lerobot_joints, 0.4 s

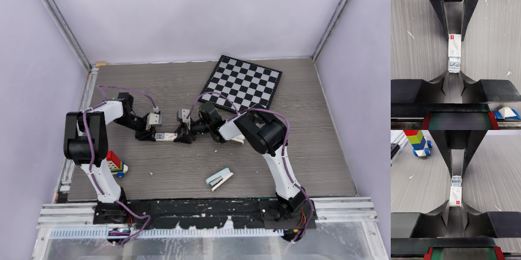R joints 39 128 63 40 -49 -19, 312 109 18, -2 96 -26, 100 2 -1, 31. L joints -2 108 64 -46 45 90, 316 199 21, -3 -71 -71, -100 3 0, 27. Camera -176 -5 948, 48 3 -87, -1 -100 -4
{"right_j1.pos": 39.0, "right_j2.pos": 128.2, "right_j3.pos": 63.3, "right_j4.pos": 40.0, "right_j5.pos": -49.4, "right_j6.pos": -19.2, "right_grip.pos": 36, "left_j1.pos": -2.1, "left_j2.pos": 107.8, "left_j3.pos": 63.9, "left_j4.pos": -46.0, "left_j5.pos": 44.7, "left_j6.pos": 89.8, "left_grip.pos": 31}

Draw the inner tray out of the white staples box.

{"right_j1.pos": 39.0, "right_j2.pos": 128.2, "right_j3.pos": 63.4, "right_j4.pos": 40.0, "right_j5.pos": -49.4, "right_j6.pos": -19.2, "right_grip.pos": 34, "left_j1.pos": 4.1, "left_j2.pos": 110.4, "left_j3.pos": 68.0, "left_j4.pos": -54.6, "left_j5.pos": 43.7, "left_j6.pos": 99.8, "left_grip.pos": 29}
